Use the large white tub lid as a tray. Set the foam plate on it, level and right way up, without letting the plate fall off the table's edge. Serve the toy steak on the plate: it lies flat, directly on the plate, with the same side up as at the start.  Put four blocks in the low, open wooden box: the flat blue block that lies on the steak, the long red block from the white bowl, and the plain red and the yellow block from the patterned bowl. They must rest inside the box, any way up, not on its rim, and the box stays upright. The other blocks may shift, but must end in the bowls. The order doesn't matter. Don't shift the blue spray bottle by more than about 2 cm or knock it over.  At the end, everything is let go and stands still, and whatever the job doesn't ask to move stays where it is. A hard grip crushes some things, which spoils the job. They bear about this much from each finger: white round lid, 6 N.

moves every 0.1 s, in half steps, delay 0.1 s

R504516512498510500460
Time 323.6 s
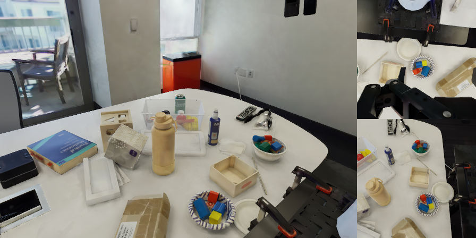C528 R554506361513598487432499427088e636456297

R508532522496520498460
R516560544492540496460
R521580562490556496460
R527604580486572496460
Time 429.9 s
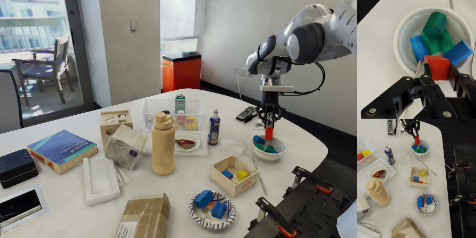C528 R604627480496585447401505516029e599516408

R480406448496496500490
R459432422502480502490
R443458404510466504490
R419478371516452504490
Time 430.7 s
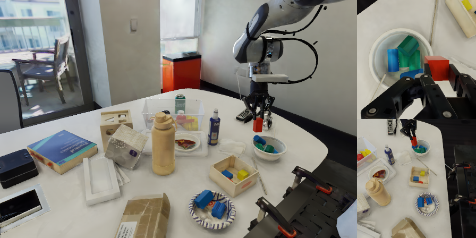C528 R582611466505593463401500487029e585481392

R414520253512440506490
R422516277514444506490
R422500319518446506490
R429488379520452508490
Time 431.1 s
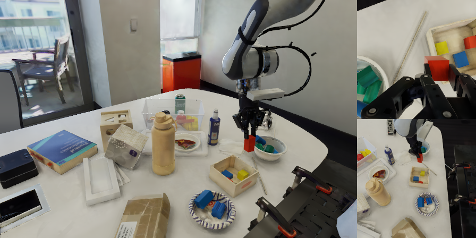C528 R567616433511595471409498460029e580465376

R439486421522456508490e517454438
R454504458516470508490e508480474
R466524478510484504490
R478532498506494502490
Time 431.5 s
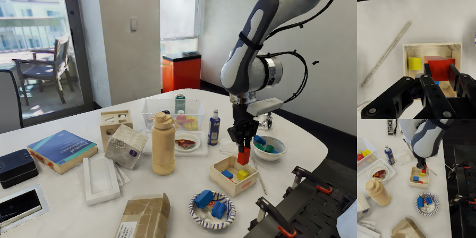C528 R558617416513597480418499442029e579459367

R484536514506496500490
R484530524
R484522528
R484514528
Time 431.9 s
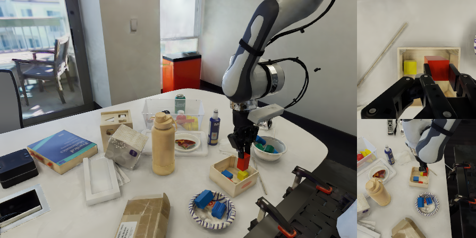C528 R558621414512598482419499441029e578459367

R482508528
R482506528
R482506526
R488506522
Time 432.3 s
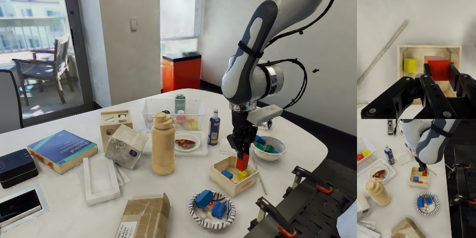C528 R557621415513598483420500440029e577460368

R494506514
R500504506
hold
hold
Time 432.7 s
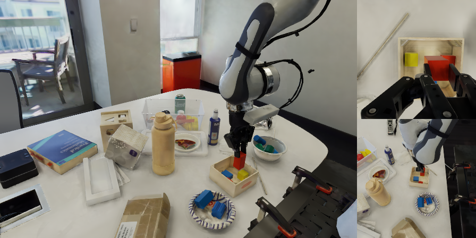C528 R556622418513598484420500440029e577462370

R500496496
R500496496
R500496496
R502496496
R502496496
R502496496
R500496498
R500494498
R500494498
R500494500
R500494500
R500496500
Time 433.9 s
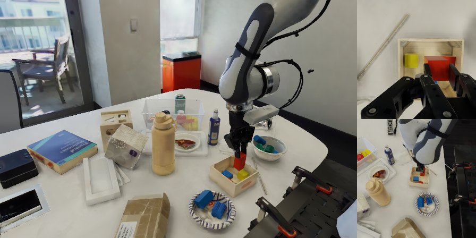C528 R556622417513598483420500440029e577462370

hold
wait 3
R502514498
R502528496
R504542496
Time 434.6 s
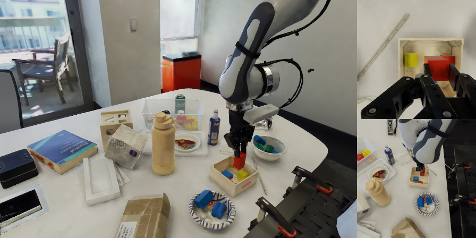C528 R556622417513598483420500440029e577462370

R502556498
R500566500
R498572502
R496572504
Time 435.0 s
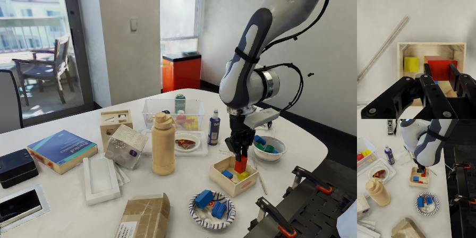C528 R557626416514598483420501440029e575464372

R494572508
R494566510
R494564510
R492558510
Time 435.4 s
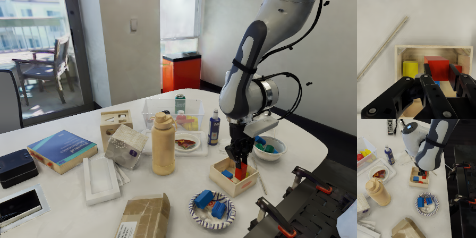C528 R558633415514597483420501440029e573468376

R492552508
R492542510
R492534510500504506490
R492526510500504506490
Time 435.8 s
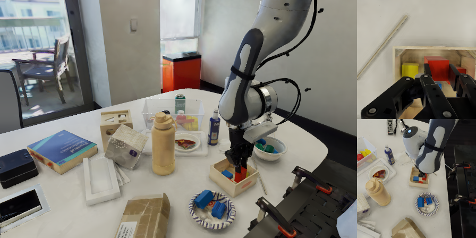C528 R558637414515597483420501439029e571471378

R492522512502504506490
R492522510502502504514
R490522510502502504513
R492520506500500504513
